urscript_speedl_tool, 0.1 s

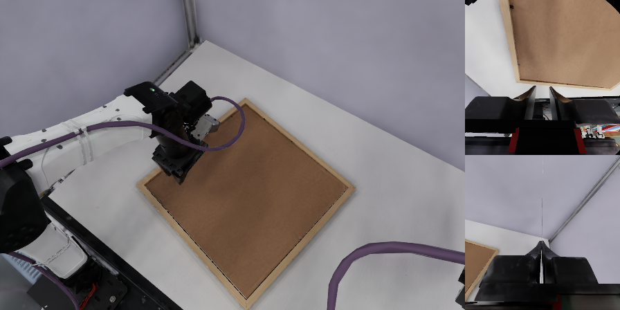R 324 340 53, 61 -9 78, 69 -42 -59, 1. L -133 653 282, 6 100 5, 79 -2 -61, 33. Camera 756, 0 89 45, 100 0 0

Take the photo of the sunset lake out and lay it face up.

speedl(in_tool([0.004, -0.058, -0.001, -0.25, -0.12, -0.62]), a=5) # right
rq_move(255) # right
speedl(in_tool([-0.044, 0.013, -0.027, 0.11, 0.03, -0.70]), a=5) # left
rq_move(139) # left
